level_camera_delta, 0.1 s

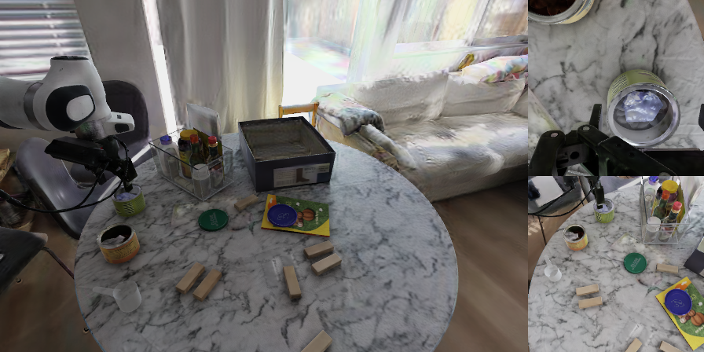R -404 496 642, 0 100 -1, -94 0 35, 90. Camera 592, 1 58 82, 100 -1 0

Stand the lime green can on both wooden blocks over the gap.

R501526505500500500499
